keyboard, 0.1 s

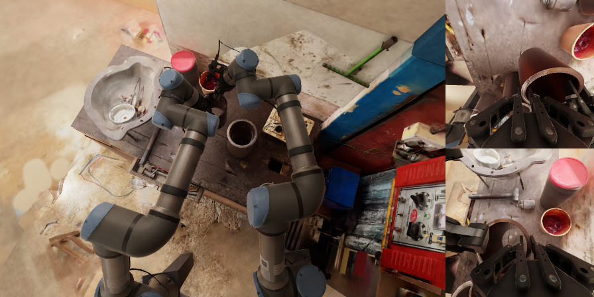R -35 1022 527, -40 91 5, 28 8 96, 18. L -53 1019 417, 40 91 -6, 28 -6 96, 18. Camera 1248, 0 97 26, 100 0 0

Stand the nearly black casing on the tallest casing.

R> d2 r9 s2 x18 L> d2 r10 s2 x18
